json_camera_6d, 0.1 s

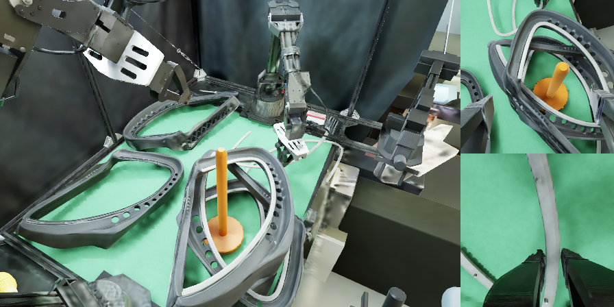R 170 31 939, -1 72 69, 33 65 -68, 11. L -99 -103 458, 45 17 88, 76 45 -48, 74. Camera 723, 1 -73 -68
{"right": {"position": [0.170, 0.031, 0.939], "rotation": [0.943, -0.226, 0.245, 0.333, 0.655, -0.678], "gripper": 0.011}, "left": {"position": [-0.099, -0.103, 0.458], "rotation": [0.473, -0.878, -0.075, 0.756, 0.448, -0.477], "gripper": 0.074}}

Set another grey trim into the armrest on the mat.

{"right": {"position": [0.176, -0.005, 0.909], "rotation": [0.948, -0.211, 0.237, 0.317, 0.647, -0.693], "gripper": 0.000}, "left": {"position": [-0.099, -0.103, 0.458], "rotation": [0.474, -0.877, -0.074, 0.756, 0.449, -0.476], "gripper": 0.075}}
